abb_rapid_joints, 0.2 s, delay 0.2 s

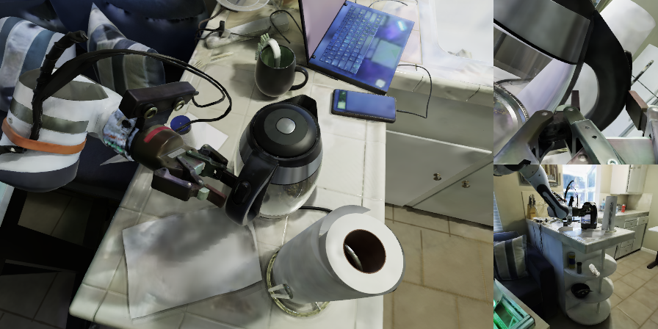R joints 14 27 -8 -102 -124 129 -73, 812 -34 486, 82 -57 -2, -46 -68 57, 50. Camera 834 -187 876, 2 45 -89, 100 -3 1
MoveAbsJ [14.3,26.6,-8.4,-102.4,-123.6,128.6,-73.2], vmax, fine, tool0;
g_MoveTo 49.8;

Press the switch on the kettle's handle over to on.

MoveAbsJ [13.3,15.5,-10.2,-105.9,-117.6,142.5,-100.9], vmax, fine, tool0;
g_MoveTo 0.5;
